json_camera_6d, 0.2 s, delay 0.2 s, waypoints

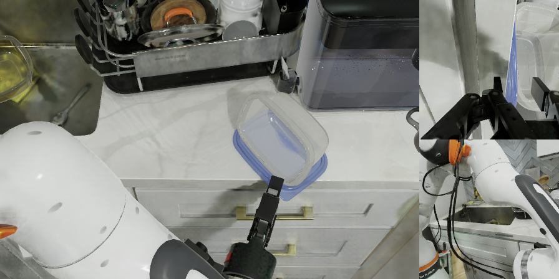R 108 83 845, 34 -81 48, 1 -51 -86, 41. Camera 782, 0 -50 -87
{"arm": {"position": [0.108, 0.083, 0.845], "rotation": [-0.940, -0.300, 0.163, 0.012, -0.506, -0.862], "gripper": 0.041}}

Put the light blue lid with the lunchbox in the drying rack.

{"arm": {"position": [0.114, 0.084, 0.845], "rotation": [-0.930, -0.323, 0.178, 0.007, -0.500, -0.866], "gripper": 0.040}}
